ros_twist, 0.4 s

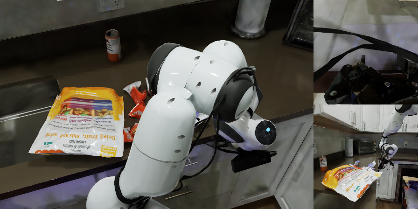R 409 -343 -61, 51 9 -85, -18 98 0, 71. Camera -316 -5 1047, 64 -7 -76, -12 -99 0

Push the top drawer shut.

twist: {linear: {x: -0.008, y: -0.002, z: 0.006}, angular: {x: 0.00, y: 0.00, z: 0.00}}
gripper: {position: 0.071}
